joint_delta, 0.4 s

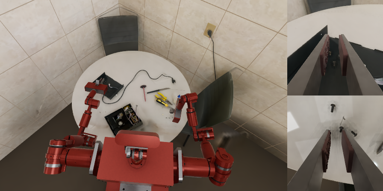R joints 144 -86 -108 -74 20 125 -60, 412 -254 23, 0 0 -100, 98 -18 0, 14. L joints -107 -92 98 -83 3 31 -4, 698 374 67, 93 -11 -36, -12 -99 0, 12. Camera -119 -17 1225, 51 2 -86, 7 -100 3

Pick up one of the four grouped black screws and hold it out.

R499498507503490498531493 L503499499503500497500499
